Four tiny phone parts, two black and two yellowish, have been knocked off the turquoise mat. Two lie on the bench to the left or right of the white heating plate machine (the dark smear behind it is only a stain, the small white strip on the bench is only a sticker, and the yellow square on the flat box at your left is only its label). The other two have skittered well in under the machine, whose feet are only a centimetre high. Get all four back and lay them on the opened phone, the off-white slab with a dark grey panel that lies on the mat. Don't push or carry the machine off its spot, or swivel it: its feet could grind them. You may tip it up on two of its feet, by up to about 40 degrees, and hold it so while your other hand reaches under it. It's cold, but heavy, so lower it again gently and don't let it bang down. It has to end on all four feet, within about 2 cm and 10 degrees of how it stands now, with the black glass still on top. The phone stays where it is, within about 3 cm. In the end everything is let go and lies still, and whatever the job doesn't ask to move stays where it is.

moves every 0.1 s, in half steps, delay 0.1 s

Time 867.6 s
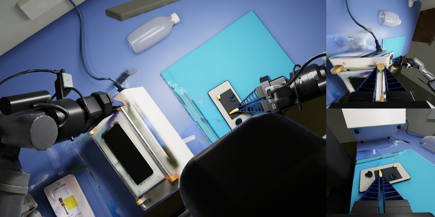C581 R550787290414541471468500595015e620693286 L472750289553578533564437545020e426687204

hold
hold
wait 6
R507478502 L505502503499500502490
R516456506 L510502506497500505490
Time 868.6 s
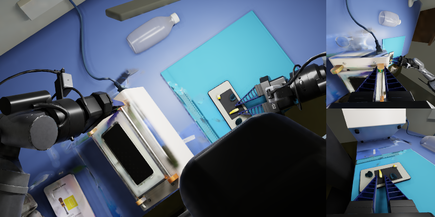C581 R550786290413541471468500595023e621692286 L472750289553578533564437545020e426687204

R536456512 L517506512493500512490
R548468513 L525508517490502517490
R562480518 L532512521487502522490
R569486522 L534516523485502524490
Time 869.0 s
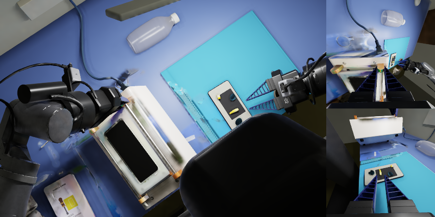C581 R556779292413540470468500595023e625686287 L474751291547583530567444549020e427686209

R552494518 L537518524483504525490
R531498511 L537520524483502525490
R511498503 L534522523483502525490
R504500501 L532524521483502525490
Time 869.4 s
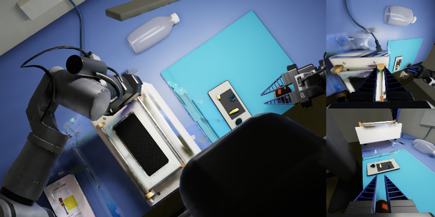C581 R566776296413540470468500595023e626685287 L482756296530594517576466555020e434684226

L527524520485502522490
L525524519486502520490
L518522516488500519490
L516520515490500517490
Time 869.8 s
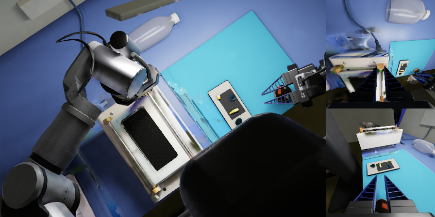C581 R566776296413540471468500595023e626685287 L488761300516599507581483556020e446683240

L511516512491500513490
L508514508494500510490
L506510507496498509490
L506508507496500507490
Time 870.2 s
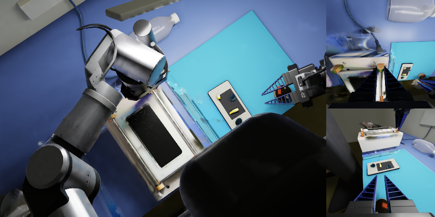C581 R566777296413541471468500595023e626685287 L490764301507600501582493557020e455682246

L503506505498500507490
L503506505497500505490
L503506505497500505490
L503504503497500505490
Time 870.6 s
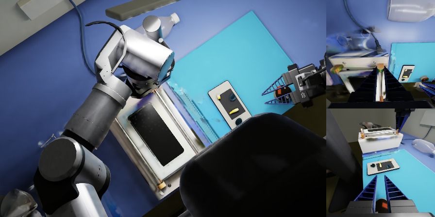C581 R566777296413541471468500595023e626685287 L491766302504600499582497557020e459682249

hold
hold
hold
hold
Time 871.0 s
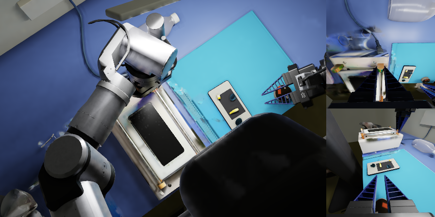C581 R566777296413541471468500595023e626685287 L491766302502600497582500558020e461681250

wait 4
L501502504500500502517
L501502504500500502517
L500500502502500500514
L494502499
L496502499
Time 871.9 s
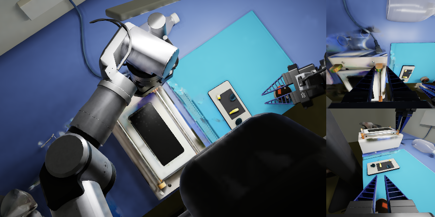C581 R566777296413541471468500595023e626685287 L492766303502600498582499557035e462681250

hold
hold
L496482501506500492500
L495464503511500485500
L488450495517500475500
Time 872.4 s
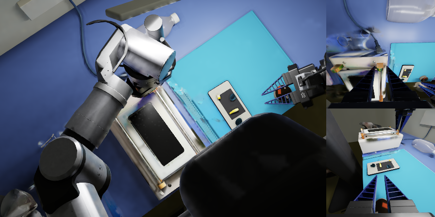C581 R566777296413541471468500595023e626685287 L492765302504600499582497557035e459681249

L488446484520502471500
L484460483515500478500
L495472489509500486500
L503486495504502493500
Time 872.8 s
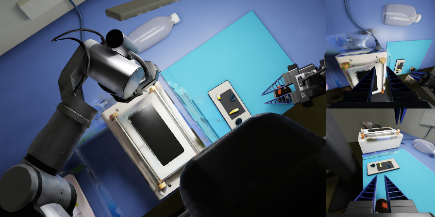C581 R566777296413541471468500595023e626685287 L488756300521597511579477556035e443682238

L500494500
L502498500
L502498500
hold
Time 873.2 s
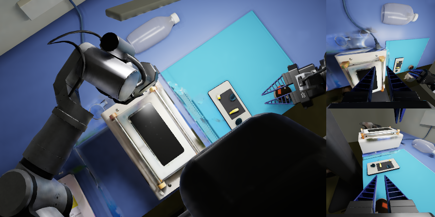C581 R566777296413541471468500595023e626685287 L488755300523597512580475555035e441682237

hold
hold
hold
hold
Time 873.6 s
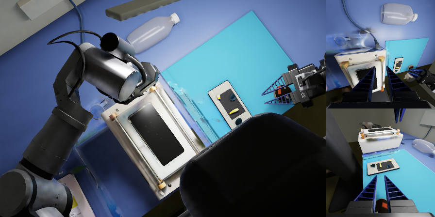C581 R566777296413541471468500595023e626685287 L488754300523597512579474555035e441682236

hold
hold
hold
hold
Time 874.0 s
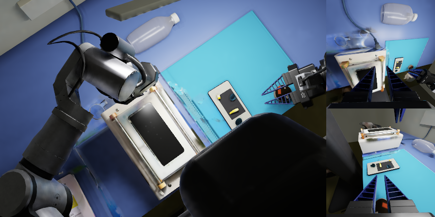C581 R566777296413541471468500595023e626685287 L488754300523597512579474555035e441682236

hold
hold
hold
hold
